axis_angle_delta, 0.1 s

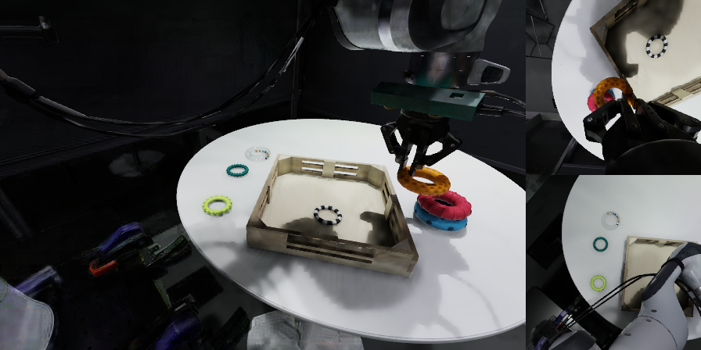R 665 -199 111, 2 -1 -100, -3 100 -1, 15. Camera 169 -328 361, 57 64 -52, 75 -66 0

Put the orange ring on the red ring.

position: 3.8 -2.5 -0.2; rotation: 0.59 0.80 0.12 1.3; gripper: 0.0
